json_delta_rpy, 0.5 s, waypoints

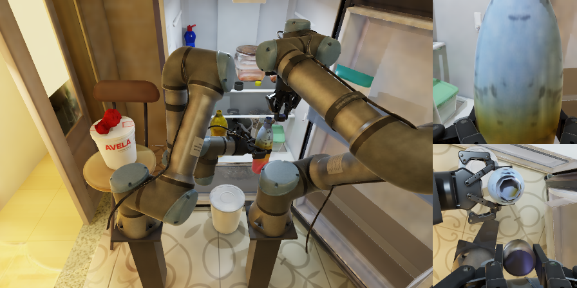R 229 -276 401, -2 -1 -100, 28 -96 0, 33. L 292 -255 216, 34 -90 -27, -94 -35 0, 68. Camera -567 -10 878, 80 -3 -60, -3 -100 2

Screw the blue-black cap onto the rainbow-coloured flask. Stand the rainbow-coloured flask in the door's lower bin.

{"right": {"position": {"x": -7.6, "y": 3.3, "z": -4.2}, "rotation": {"roll": 0.0, "pitch": -0.6, "yaw": 1.4}, "grip": 0.00}, "left": {"position": {"x": -9.1, "y": -2.5, "z": 1.2}, "rotation": {"roll": -0.1, "pitch": -0.3, "yaw": -2.4}, "grip": 0.32}}
